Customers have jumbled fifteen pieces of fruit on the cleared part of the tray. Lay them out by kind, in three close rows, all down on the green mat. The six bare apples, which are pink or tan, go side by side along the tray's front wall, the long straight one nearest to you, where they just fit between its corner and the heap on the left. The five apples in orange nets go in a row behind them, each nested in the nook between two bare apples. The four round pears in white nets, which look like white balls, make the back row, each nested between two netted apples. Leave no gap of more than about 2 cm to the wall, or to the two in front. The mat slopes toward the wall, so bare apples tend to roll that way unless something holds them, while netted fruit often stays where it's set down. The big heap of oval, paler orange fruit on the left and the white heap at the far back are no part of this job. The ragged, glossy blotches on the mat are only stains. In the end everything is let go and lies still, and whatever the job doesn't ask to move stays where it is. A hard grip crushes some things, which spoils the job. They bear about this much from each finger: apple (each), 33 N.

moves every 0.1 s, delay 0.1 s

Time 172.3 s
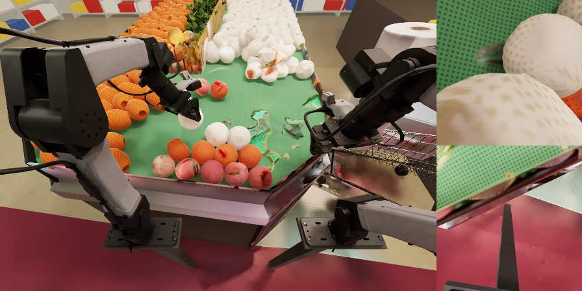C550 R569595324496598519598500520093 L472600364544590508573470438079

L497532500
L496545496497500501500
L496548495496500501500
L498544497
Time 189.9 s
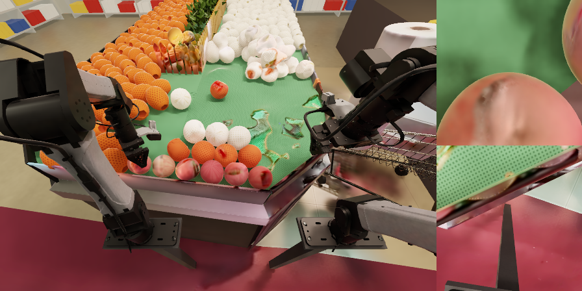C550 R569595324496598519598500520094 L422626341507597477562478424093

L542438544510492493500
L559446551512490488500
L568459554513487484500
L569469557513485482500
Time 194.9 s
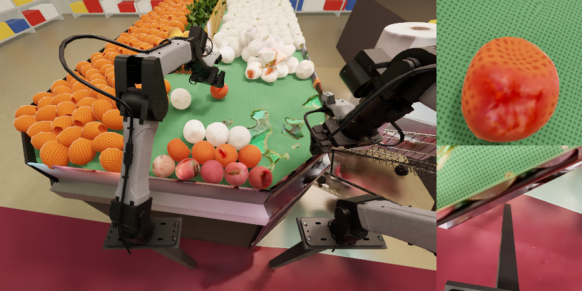C550 R569595324496598519598500520094 L489607425532580550587497451093

L519523523506500499500
L517511523508500498500
L514502523509499498500
L511496520508499498500
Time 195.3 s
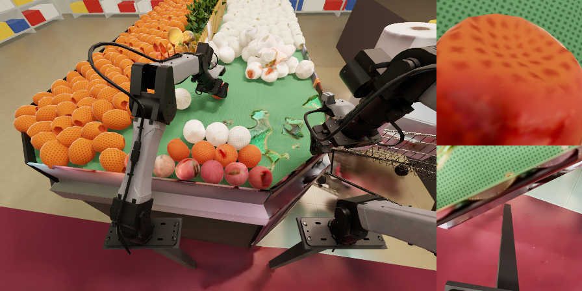C550 R569595324496598519598500520094 L492620428532582548586496450093

L510494518508499498500
L509492514507499498500
L508491511506499499500
L507491510506499499500
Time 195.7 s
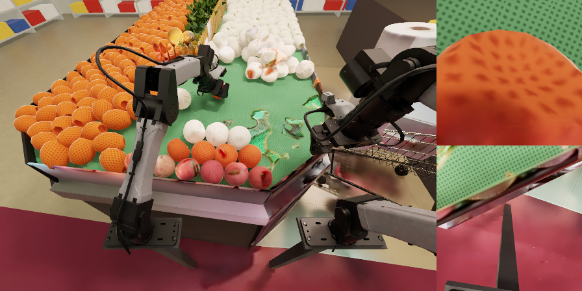C550 R569595324496598519598500520094 L493622430532581549587496450093

L507491510506499499500
L507491509506500499500
L507492509505500499500
L506493507505500499500
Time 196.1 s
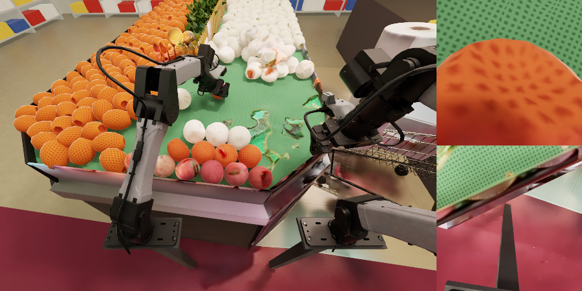C550 R569595324496598519598500520094 L494621431532580551587497450093

L504494505503500499500
L501497503
hold
hold
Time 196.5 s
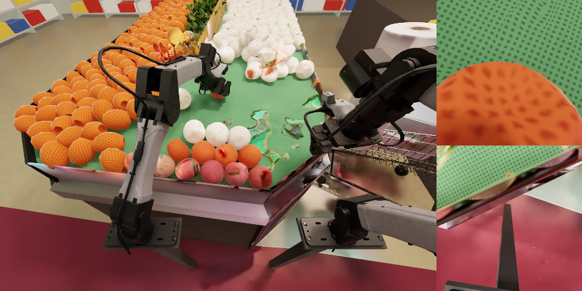C550 R569595324496598519598500520094 L495619433533578553587498450093

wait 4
L499501500
L499501499500500500495
L498501499500500500495
L498502499500500500492
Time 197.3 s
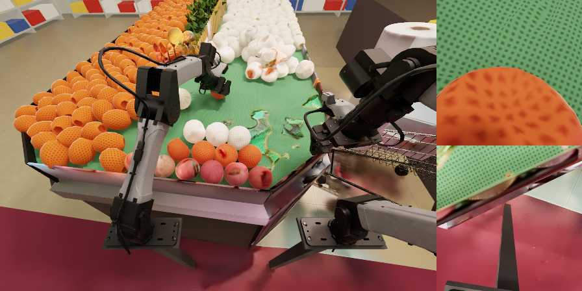C550 R569595324496598519598500520094 L495619433533578554587498450090

L499502499500500500492
L500502498499500500492
L499502497499500500492
L499502498499500500492
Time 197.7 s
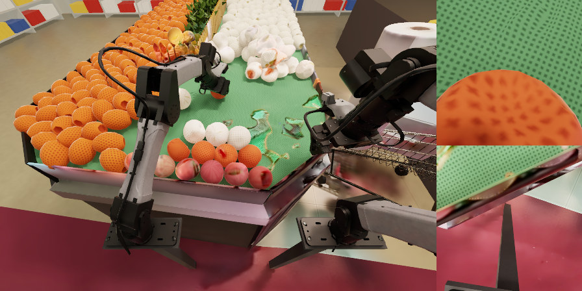C550 R569595324496598519598500520094 L495619433533577554587498450080

L500502497499500500492
L500502497499500500495
L500502497499500500495
L499486497500500500506
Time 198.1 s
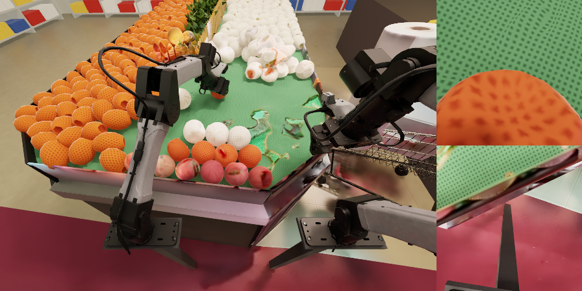C550 R569595324496598519598500520094 L495619433532577555587499450078

L499470496502500499500
L497449492503500499500
L495427487504500498500
L488408475502501498500
L483389467503502498500
L474381457505505496500
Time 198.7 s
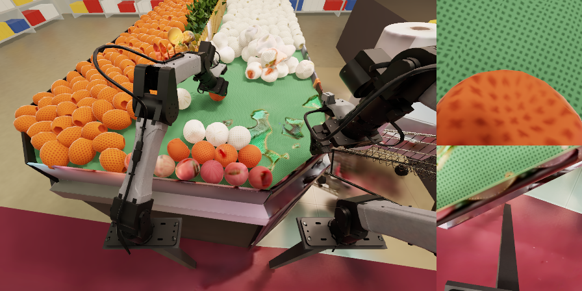C550 R569595324496598519598500520094 L493617427530583547587497451078

L464382448505507495500
L452404437502509495500
L448434430497510497500
L449465426492512498500
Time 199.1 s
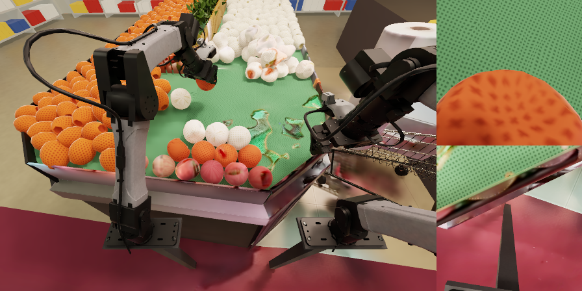C550 R569595324496598519598500520094 L480594412531584544586495449078

L454483424489515498500
L457489424489516497500
L458488424490517496500
L459488425491516496500
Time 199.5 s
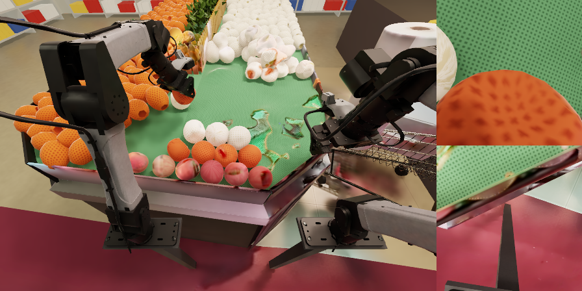C550 R569595324496598519598500520094 L461597391531591526583487446078

L460490424491516495500
L463497425491515495500
L465501426491515494500
L473503435493513494500
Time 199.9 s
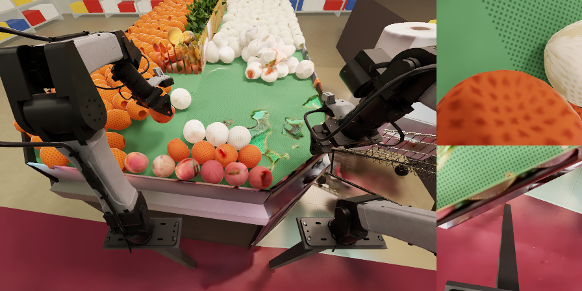C550 R569595324496598519598500520094 L443602370532594511579480442078

L481501445495512494500
L493497461499510494500
L500493472500509494500
L506487481501507495500
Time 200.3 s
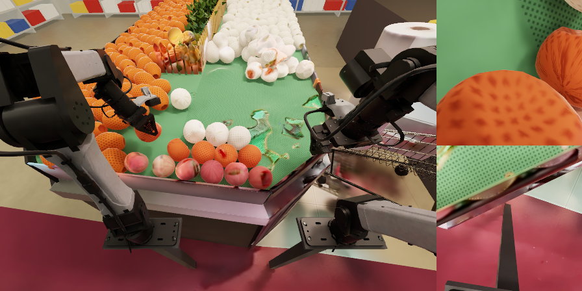C550 R569595324496598519598500520094 L433610356534594501575474439078

L508483488502505495500
L508481490502503495500
L508481490502502495500
L508481490502502495500
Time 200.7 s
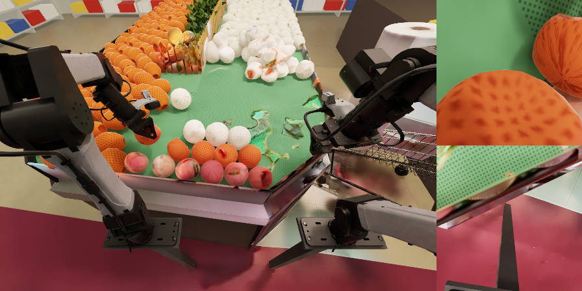C550 R569595324496598519598500520094 L433611355534594500572474436078

L508481490501501495500
L509482490501501495500
L509487490499500495500
L507493492497500496500
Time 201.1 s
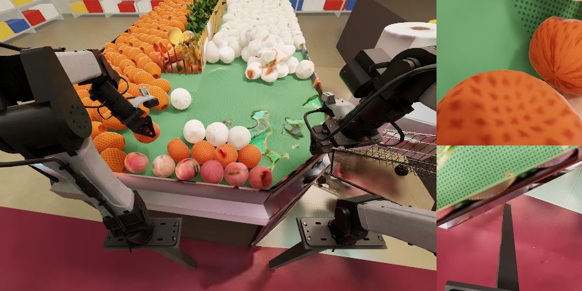C550 R569595324496598519598500520094 L434607354535594503571476434078

L505497494497500497500
L502498497
hold
L499499502
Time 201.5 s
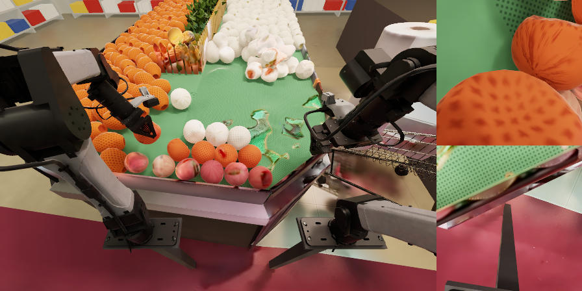C550 R569595324496598519598500520094 L435606352538592501570472435078

L499500503
L499500504
L499500503
L499500503
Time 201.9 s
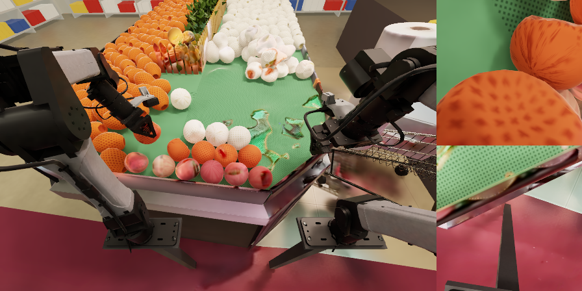C550 R569595324496598519598500520094 L435606352538592501570472435078

L499501502
L500502501
L500503500
L500503500
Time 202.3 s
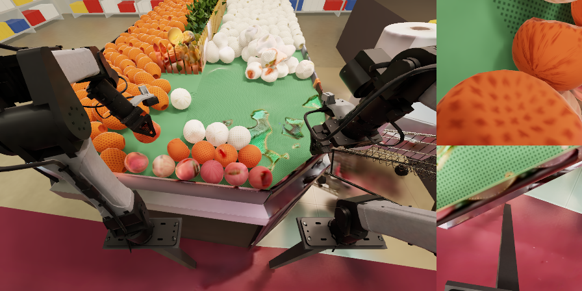C550 R569595324496598519598500520094 L435605353538592502570472434078

L500503500
L500503500
L500502500
L500502500
L499511500501496500500
L499520500502492500500
L499534499503489500500
L498538501505487500500
L497533507507490501500
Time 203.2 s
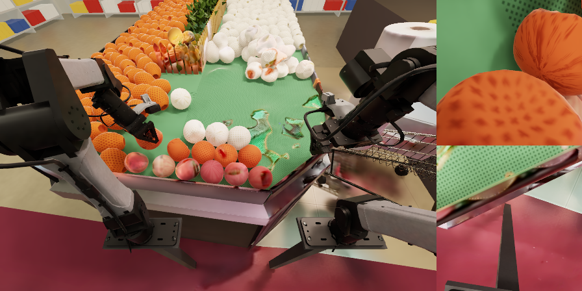C550 R569595324496598519598500520094 L436614350539592500573469439078

L497525512509493502500
L497518515510496502500
L497517512508497501500
L498515508506498501500
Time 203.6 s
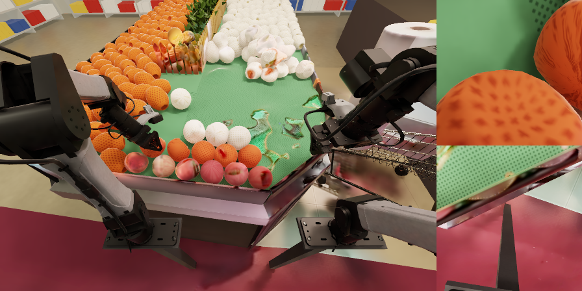C550 R569595324496598519598500520094 L435623350538592505577471443078

L499514506505499500500
L499513504503499500500
L499512504
L500510503
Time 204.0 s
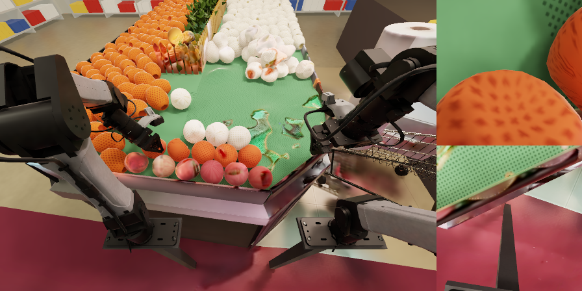C550 R569595324496598519598500520094 L435626351537593507577474442078

L500509502
L500507501502498499514
L500506501502499499513
L500506501501499500509
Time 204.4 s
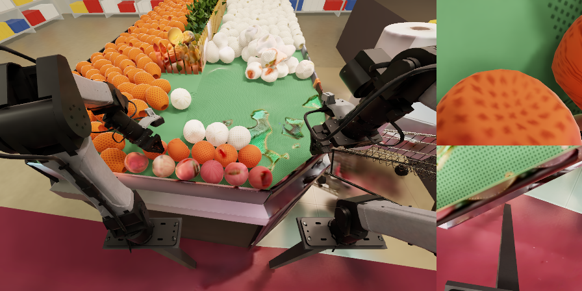C550 R569595324496598519598500520094 L435626352538592508577474442085

L498507499
L498507499
L498507498
L498506498
